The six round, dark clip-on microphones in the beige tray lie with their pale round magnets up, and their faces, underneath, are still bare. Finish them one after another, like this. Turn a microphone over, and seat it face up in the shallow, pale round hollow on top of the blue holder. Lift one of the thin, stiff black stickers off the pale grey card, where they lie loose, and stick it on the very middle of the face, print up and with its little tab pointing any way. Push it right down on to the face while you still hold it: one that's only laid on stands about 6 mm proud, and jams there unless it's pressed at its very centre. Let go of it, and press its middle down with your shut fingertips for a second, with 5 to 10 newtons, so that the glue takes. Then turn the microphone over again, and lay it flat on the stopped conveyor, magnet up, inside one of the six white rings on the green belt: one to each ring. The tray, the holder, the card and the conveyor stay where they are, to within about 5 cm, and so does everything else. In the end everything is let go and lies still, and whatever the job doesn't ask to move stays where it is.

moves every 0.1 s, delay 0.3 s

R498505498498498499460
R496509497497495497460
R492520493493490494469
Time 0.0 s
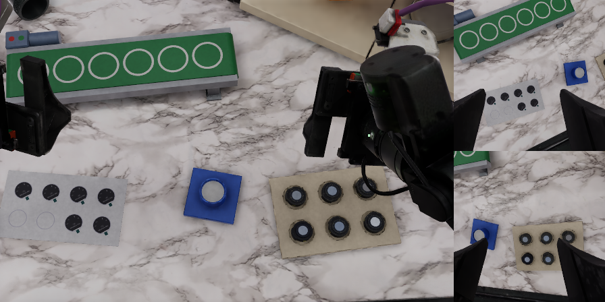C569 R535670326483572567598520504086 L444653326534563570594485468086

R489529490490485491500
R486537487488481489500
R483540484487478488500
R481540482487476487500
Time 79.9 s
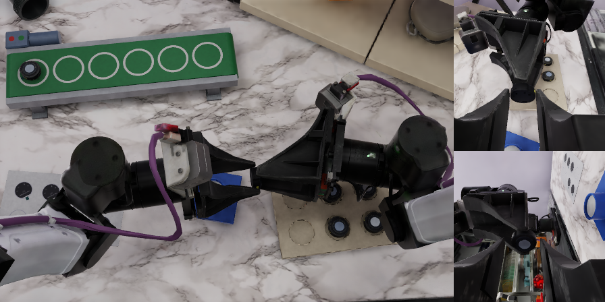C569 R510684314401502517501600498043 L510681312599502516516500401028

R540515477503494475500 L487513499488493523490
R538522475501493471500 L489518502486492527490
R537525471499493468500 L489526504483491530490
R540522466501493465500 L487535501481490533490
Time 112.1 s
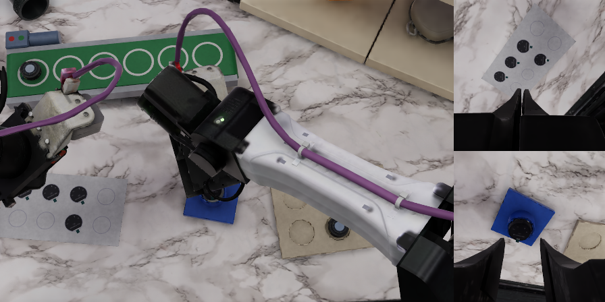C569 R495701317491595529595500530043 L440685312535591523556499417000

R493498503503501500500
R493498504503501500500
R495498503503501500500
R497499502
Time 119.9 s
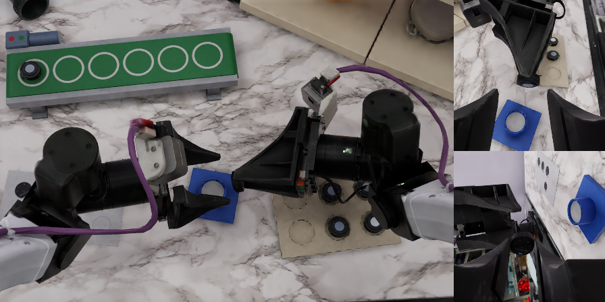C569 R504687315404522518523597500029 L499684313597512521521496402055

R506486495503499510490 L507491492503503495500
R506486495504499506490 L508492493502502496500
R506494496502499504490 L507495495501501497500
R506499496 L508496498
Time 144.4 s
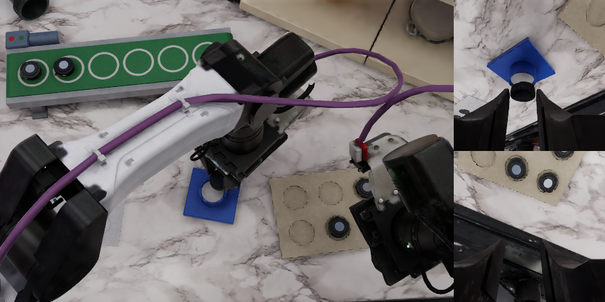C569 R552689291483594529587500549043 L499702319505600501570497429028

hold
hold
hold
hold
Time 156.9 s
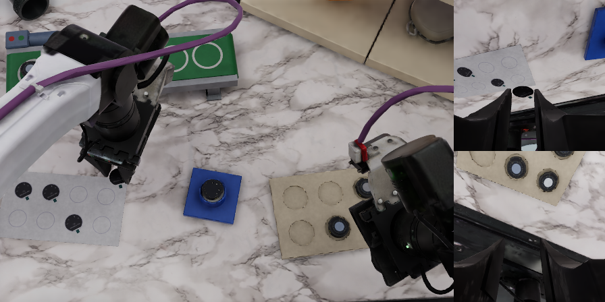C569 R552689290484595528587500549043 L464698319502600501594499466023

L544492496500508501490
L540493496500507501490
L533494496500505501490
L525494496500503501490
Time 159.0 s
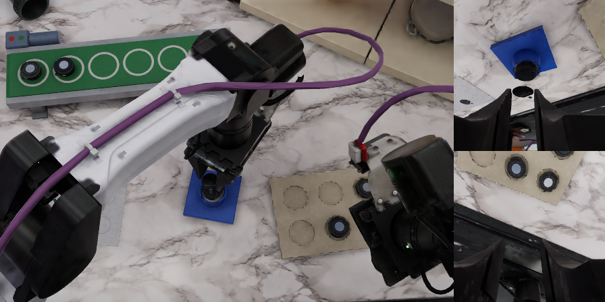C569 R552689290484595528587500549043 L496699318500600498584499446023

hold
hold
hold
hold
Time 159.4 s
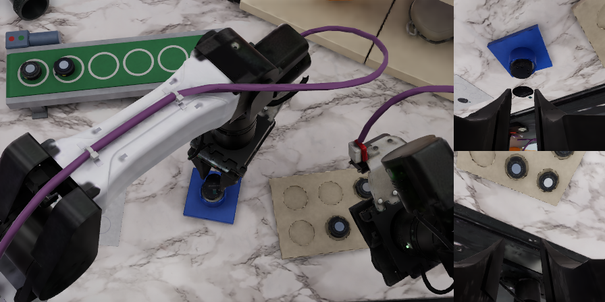C569 R552689290484595528587500549043 L497698317500600499584499446023

L499503502
L499506502
L498509503
L498512503
L498514502500501500490
L497514500
L497515500
L497514500
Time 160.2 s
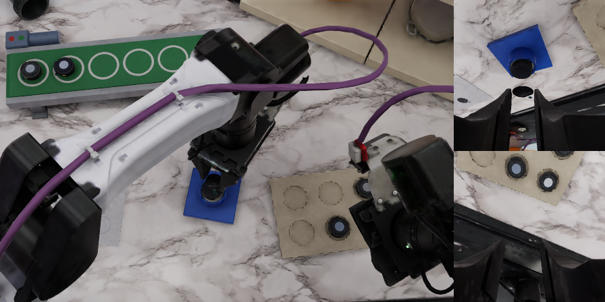C569 R552689290484595528587500549043 L497699317500600499584499446023

L497513500
L497511500
L496510499
L496509499
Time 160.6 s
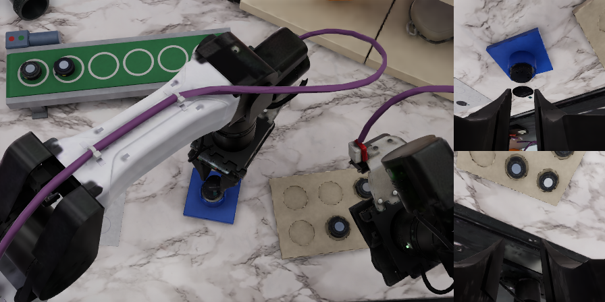C569 R552689290484595528587500549043 L497700318501600499584499446023

L496509499
L497507500
L499504501
L499502502
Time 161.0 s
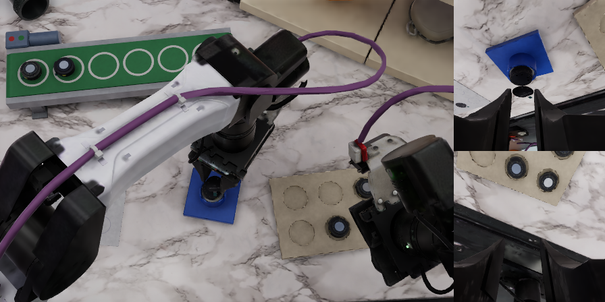C569 R552689290484595528587500549043 L496702317500600499584499446023

hold
hold
hold
hold
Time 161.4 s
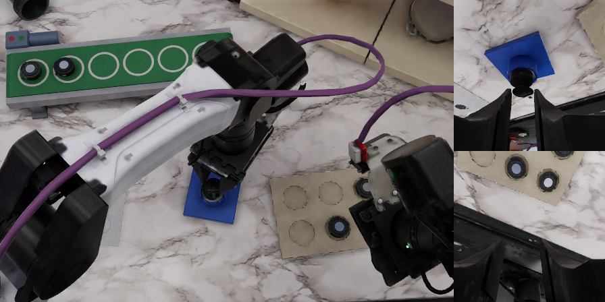C569 R552689290484595528587500549043 L496703317500600498584499446023

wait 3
L500502500
L500505501
L500507501
L501508501
L501508501
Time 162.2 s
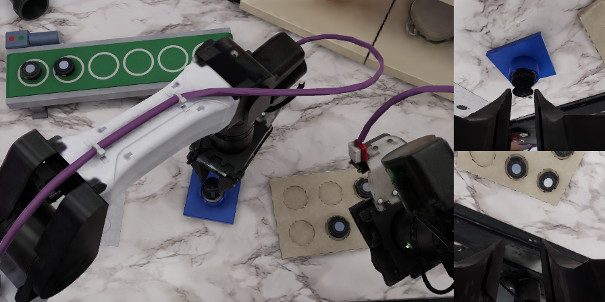C569 R552689290484595528587500549043 L496703318500600498584499446023

L502508501
L501508501
L502509501
L501511501
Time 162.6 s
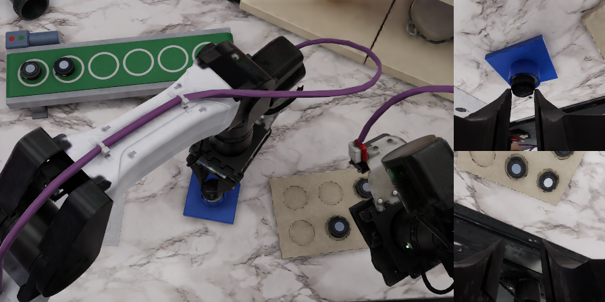C569 R552689290484595528587500549043 L496705317499600498584499446023

L501513501
L501513501
L502513501
L502513501
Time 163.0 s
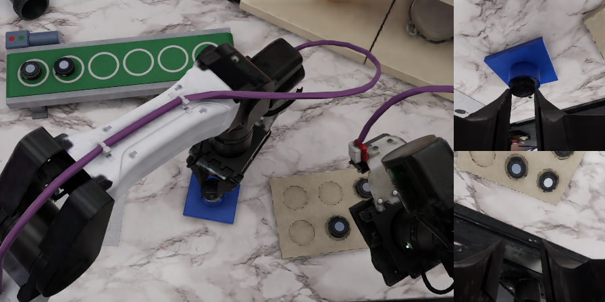C569 R552689290484595528587500549043 L496706317500600498584499446023

L502513501
L501513501
L501513501
L502513501
L502513501
L501513501
L501513501
L501513501
L501513501
L502513501
L502503501501500500525
L502493501501500500525
L501490501500500500522
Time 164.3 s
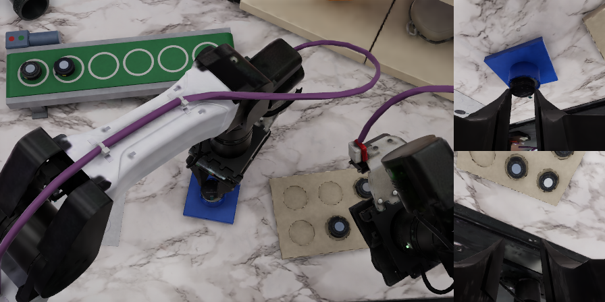C569 R552689290484595528587500549043 L496706317500600498584499446023

L500486500
L502486501
L502487502
L502489502
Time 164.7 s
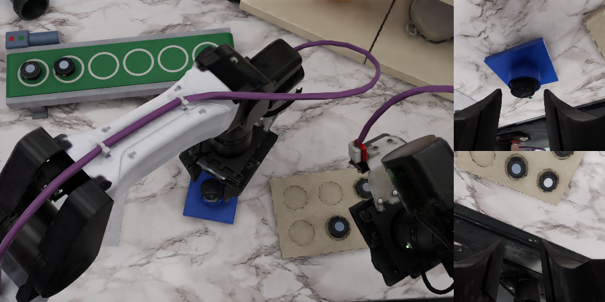C569 R552689290484595528587500549043 L495706317500600498584499446047

L503489502
L503489503
L503489503
L503491503
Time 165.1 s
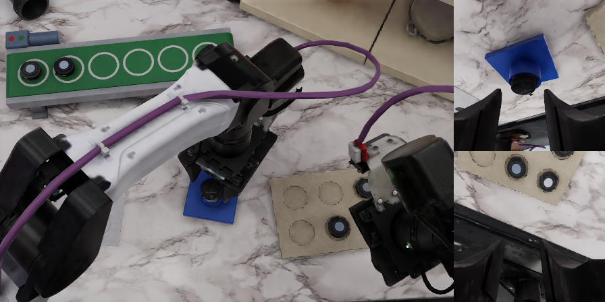C569 R552689290484595528587500549043 L495706317499600497584500446047

L502494501
L501496500
L500497500
L501497500
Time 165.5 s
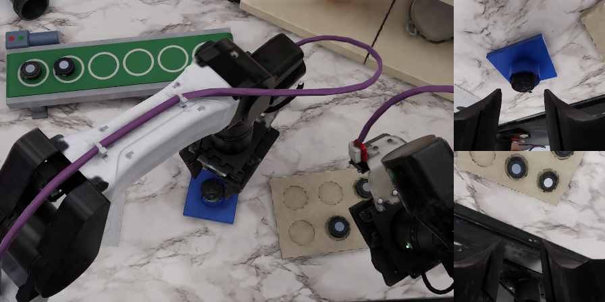C569 R552689290484595528587500549043 L496704318500600498584499446047

L501497500
L501498500
L501498500
L501498500
L501498500
L501498500
L501498500
L501498500
L501498500
L501498500
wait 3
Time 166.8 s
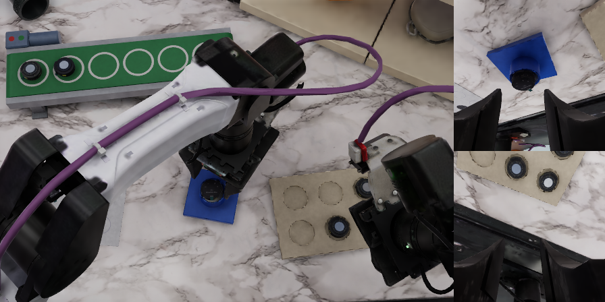C569 R552689290484595528587500549043 L496703318500600498584499446047

hold
hold
L500502500500500500460
L500502499500500500460
L500504499500500500463
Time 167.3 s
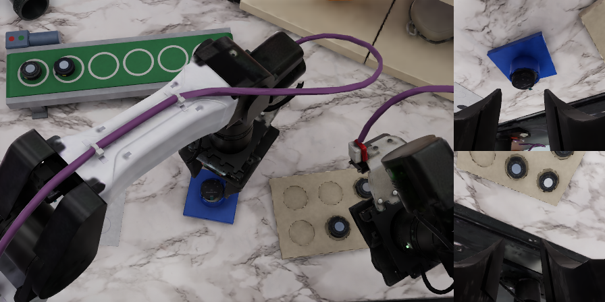C569 R552689290484595528587500549043 L496703318500600499584499446047

L499506498500500500492
L499509498
L498511497
L499513498
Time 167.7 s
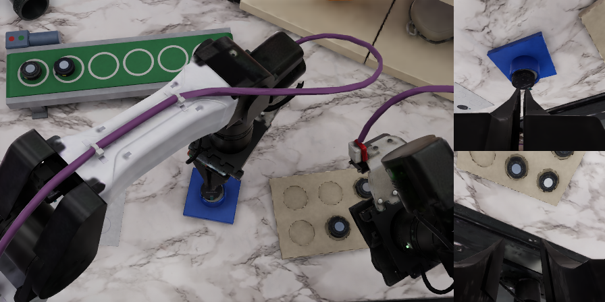C569 R552689290484595528587500549043 L496703318500600499584499446001

L499516498
L499518498
L499521499
L500520499
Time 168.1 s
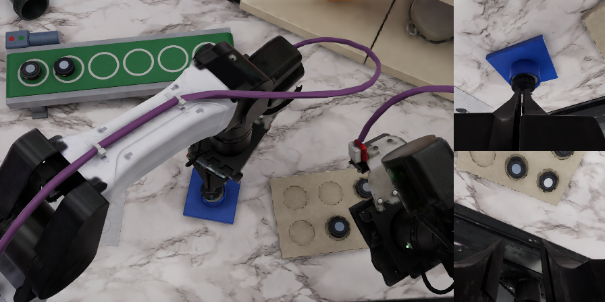C569 R552689290484595528587500549043 L495705318500600499584499446000

L499520499
L499520498
L500520498
L499520499
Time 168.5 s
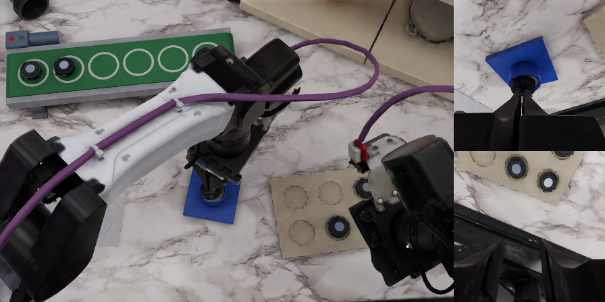C569 R552689290484595528587500549043 L495706318501600500584499446000

L499520499
L500520499
L499520499498500502500
L499520499
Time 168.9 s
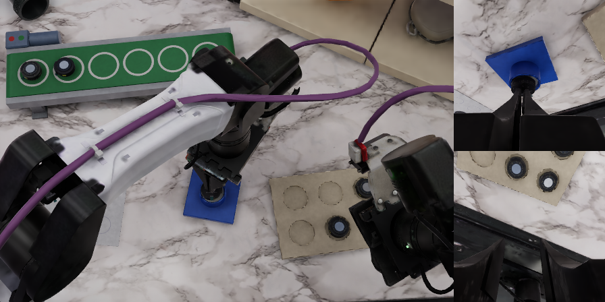C569 R552689290484595528587500549043 L495706318502600500584499446000

L500520499
L499520499498500502500
L499520499
L499515499
L499510499498500502500
L499503499498500502500
L499497499498500502500
L491487498500502501500
L484477498501504500500
R498500501 L471472497503506497500
R495501503500501500500 L458469496505508495500
R493501504 L452470497507509494500
R489501506 L454476501508511493500
R486500509500503500500 L458482502508512492500
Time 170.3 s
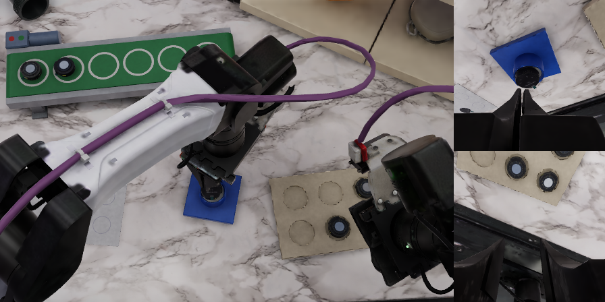C569 R551689290484595528587500550043 L492702317503600502582498443000

R484500511501504500500 L459488501507513492500
R477501516501506500500 L459490500507513492500
R471502519502507500500 L460489500507514491500
R466501522502508500500 L461489500508514491500
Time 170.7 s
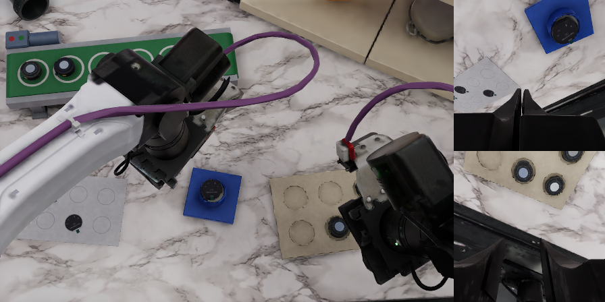C569 R548690291483595526586501551043 L476694315509599509578499438000

R463502524503509501500 L462490500507515491500
R462502525503510501500 L462492499507515491500
R462502525503510500500 L463493499506515491500
R461503525503510500500 L469495498505514491500
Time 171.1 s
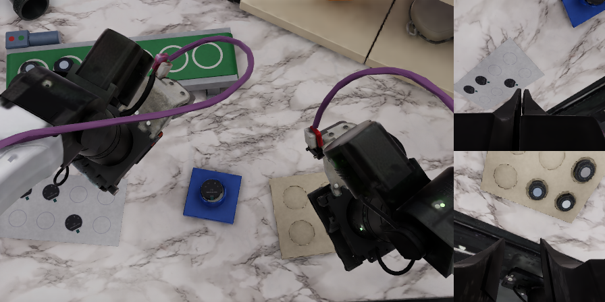C569 R539691295484595525587501550043 L461690314517597516573499431000

R461503525503510500500 L475496498505514492500
R463504524503510500500 L481498497504514493500
R463504524502510500500 L487499497502512494500
R463505524502510500500 L491499497501510494500
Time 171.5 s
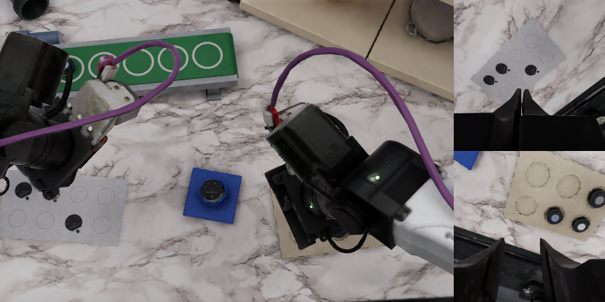C569 R526692301485595527589501545043 L448687314524594522567500426000

R464506523502509499500 L494500496500509495500
R465508522502509499500 L496501494499507495500
R468509519501509498500 L497502493498506496500
R473509517501508498500 L499502492498505496500
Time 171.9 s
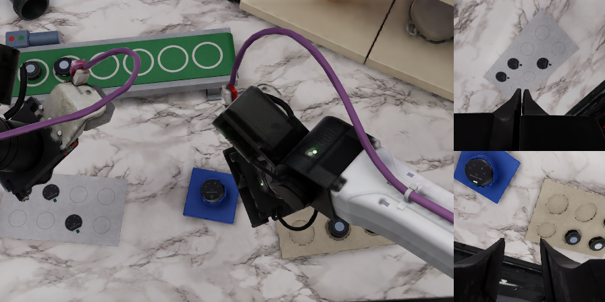C569 R512693308486595528592502540043 L441685315529592526561502421000

R483508512500507497500 L501503492497505496500
R490508508500506496500 L502503492497504496500
R494508506500506496500 L503502493497503496500
R494508505500506496500 L504503494496502497500
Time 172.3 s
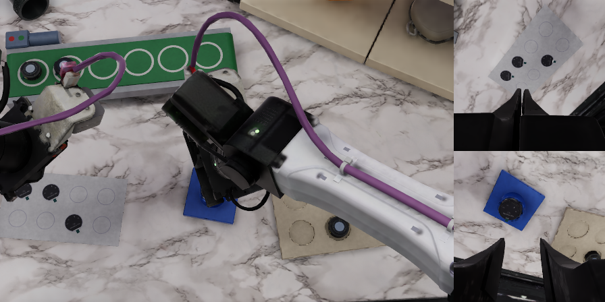C569 R500695314486594530593503536043 L439685315531591526559503419000

R496509504500505496500 L504503493496502497500
R498508503499504496500 L504503493496502497500
R502506501499504496500 L503503494496501497500
R503507501500504496500 L502503496497501498500
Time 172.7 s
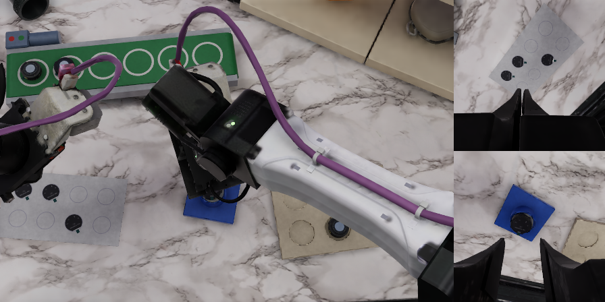C569 R495697317486594531594503533043 L439685315532591526557503418000

R503508500500503496500 L501502498
R502510501500503496500 L501503499
R501511501500503496500 L500502500
R502509502500503496500 L500502501
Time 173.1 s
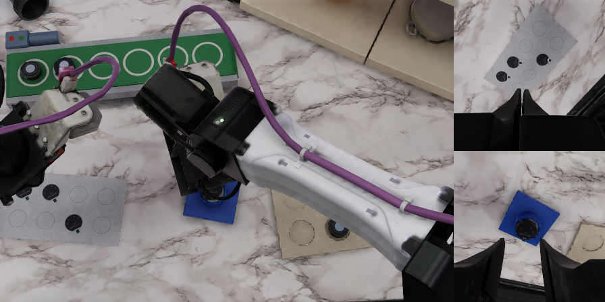C569 R493698318487594531595503532043 L440685313535591524556500417000

R503506501501503497500
R504503502501502497500
R505502501501502497500
R504502501501502497500
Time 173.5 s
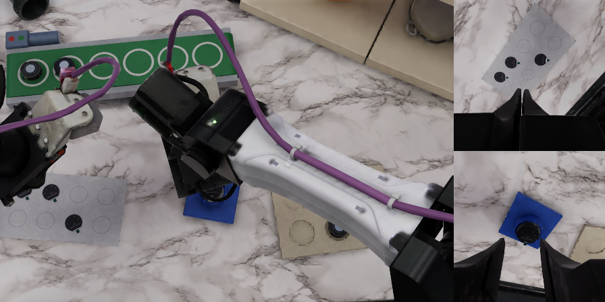C569 R492701318488595530595502531043 L440686313535591522556499417000

R505502501501502497500
R504502501501502498500
R504502500
R503502499
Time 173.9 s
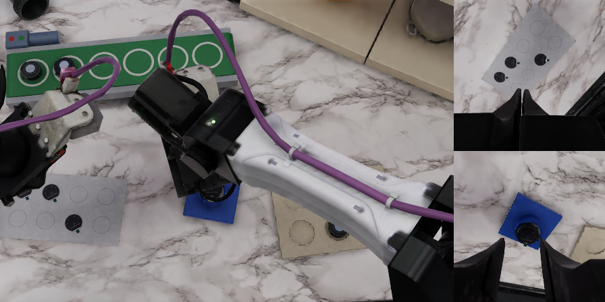C569 R492701318489595530595502531043 L440686313535591522556498417000

R503502498
R502502498
R502502498
R502502498
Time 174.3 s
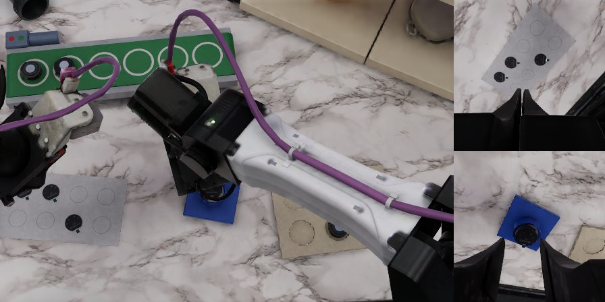C569 R492701319490594532596500529043 L440686313535591522556498417000

R502502498
R501502498
R501502498
R501502498
R501502498
R501502499
R501502499
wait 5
R500504499
R501507499
R501509499
R498508501
R495506504
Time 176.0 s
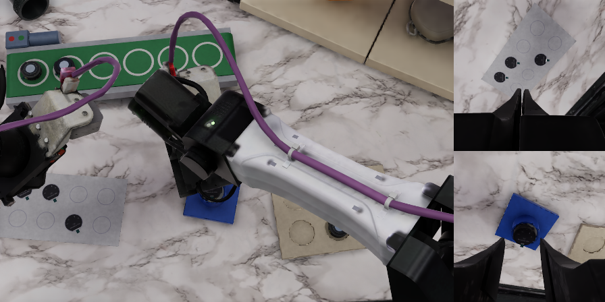C569 R493702318492595531596499529043 L440686313535591522556499417000

R494504505502500503500
R493504505502500503500
R493504505502500503500
R494503505
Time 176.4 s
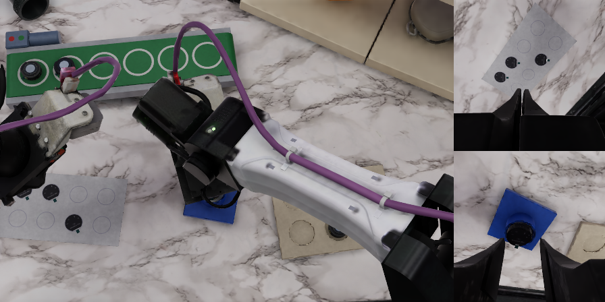C569 R495705316493595529596498529043 L440686313535591522556499417000

R494502505
R494500505
R494499505
R494499504
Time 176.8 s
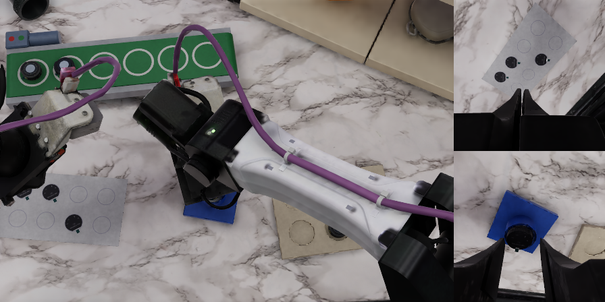C569 R495706317493595529596498529043 L440686313535591522556499417000

R495499504
R495499504
R496500503
R498500502
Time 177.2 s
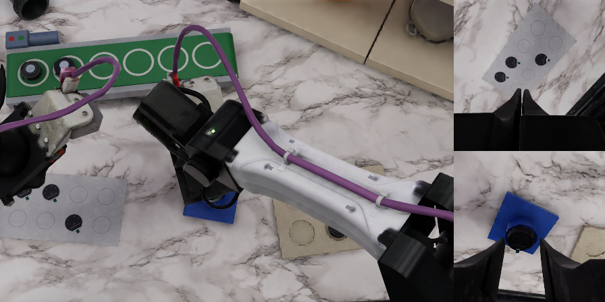C569 R494706317493595530596498529043 L440686313535591522556499417000

hold
hold
hold
hold
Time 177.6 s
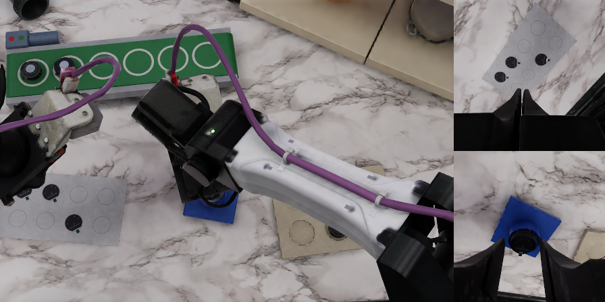C569 R493706318491595531596499529043 L440686313535591522556499417000

R500499500500500500474 L500500500500500500540
R500499500500500500474 L500500500500500500540
R500499500500500500481 L500500500500500500540
R500499500500500500489 L500500500500500500519
R500499500500500500489 L500500500500500500515
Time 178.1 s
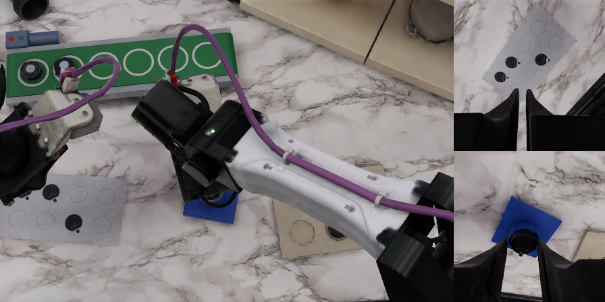C569 R493706318491595531596499529033 L440686313535591522556499417021

R500499500500500500489 L500500500500500500507
hold
hold
hold
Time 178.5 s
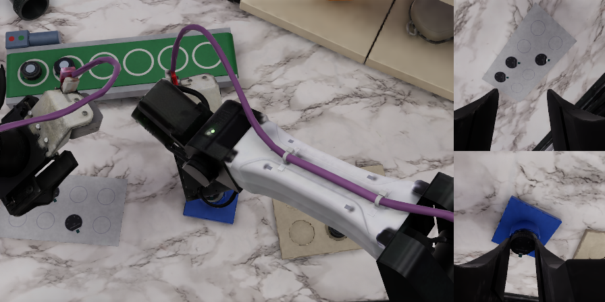C569 R493706318491595531596499529030 L440686313535591522556499417054

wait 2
R499494500 L503499499501500498500
R499489501 L507499499501501497500
R499482501499500503490 L514498498503502493500
R499476502498500508490 L520498497503503490500
R501475501497501515490 L530497494505505485500
R503472501496502521490 L538498491505506481500
R505468502497502527490 L543498489505507478500
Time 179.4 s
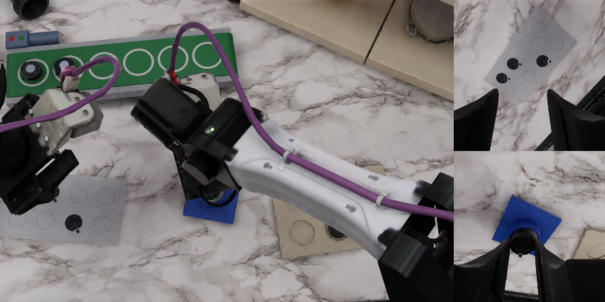C569 R493705317490595530596500530030 L441685314536590524555500417055

R501467504498502530490 L545497491505507476500
R496469504499502532490 L546496493506507476500
R493471503498501533490 L546495493506507475500
R493473503498501533490 L547494494506507475500
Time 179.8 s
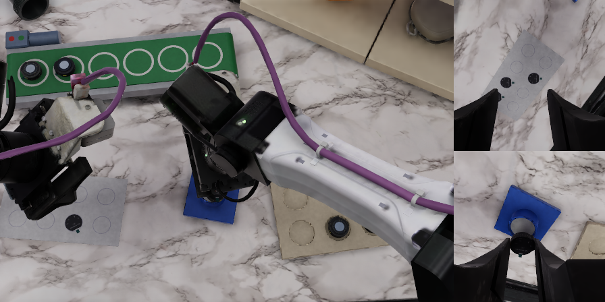C569 R496702316478595524595516526030 L449685313549583527550499414055

R493472503498501533490 L546493495506507475500
R494470503499501534490 L546492496506508475500
R494468502499501534490 L546492495507508475500
R495467502499501535490 L546491495507508475500
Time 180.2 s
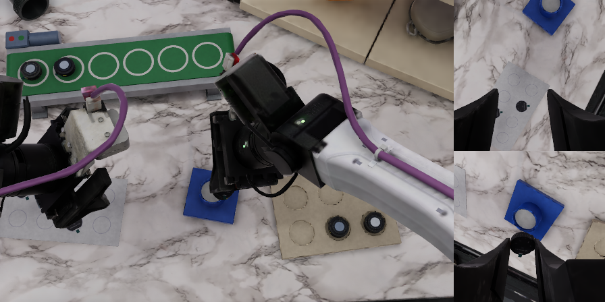C569 R498699316456588519589540521030 L460685312565571529544496410055

R496467503500501535490 L545489495508508474500
R497467502500500535490 L545487497508509474500
R498467501500500535490 L544486498509509474500
R499466501501500535490 L544486498509509475500
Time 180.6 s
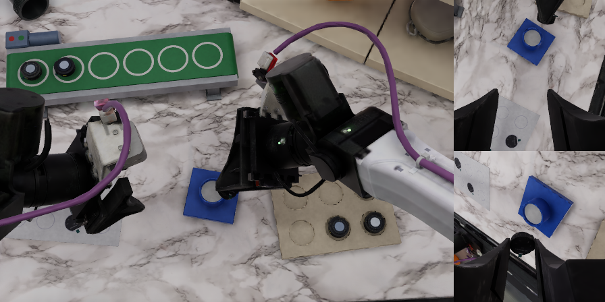C569 R500696315438577517579560515030 L471685311577558528538494408055

R500465500501500535490 L543488498508509475500
R502464500502500535490 L542488498508509476500
R502463500503499535490 L541485499509508475500
R500466501505498528490 L530484498509506480500
